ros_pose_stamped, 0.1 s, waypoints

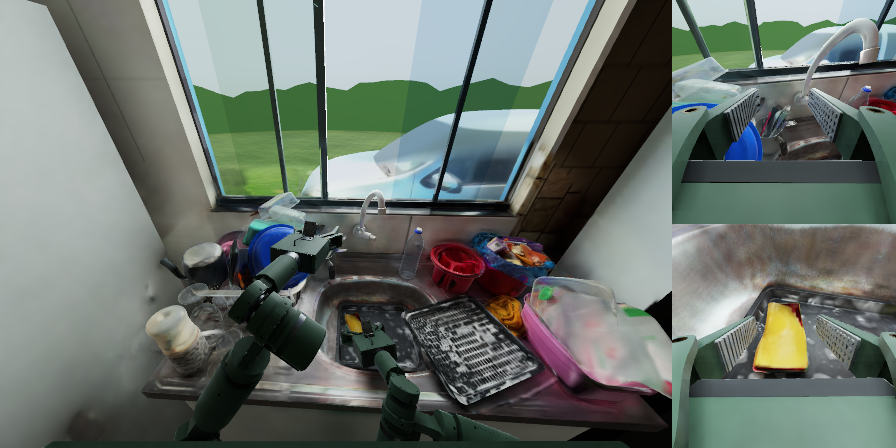R 543 -74 -58, 77 16 -62, 20 -98 0, 73. L 606 31 303, 93 -25 -27, -26 -97 0, 60. Base. Camera 104 0 631, 85 0 -53, 0 -100 0
right_pose: {position: {x: 0.5427, y: -0.0735, z: -0.0582}, orientation: {x: -0.895, y: -0.091, z: -0.435, w: 0.045}}
right_gripper: {position: 0.0728}
left_pose: {position: {x: 0.6058, y: 0.0314, z: 0.3029}, orientation: {x: 0.791, y: -0.103, z: 0.598, w: 0.077}}
left_gripper: {position: 0.0604}
base: {forward: 0.0000, left: 0.0000, turn_left: 0.000}

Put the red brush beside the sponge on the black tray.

right_pose: {position: {x: 0.5440, y: -0.0850, z: -0.0245}, orientation: {x: -0.894, y: -0.090, z: -0.437, w: 0.045}}
right_gripper: {position: 0.0695}
left_pose: {position: {x: 0.6063, y: 0.0317, z: 0.3027}, orientation: {x: 0.791, y: -0.103, z: 0.598, w: 0.077}}
left_gripper: {position: 0.0600}
base: {forward: -0.0001, left: 0.0000, turn_left: 0.000}
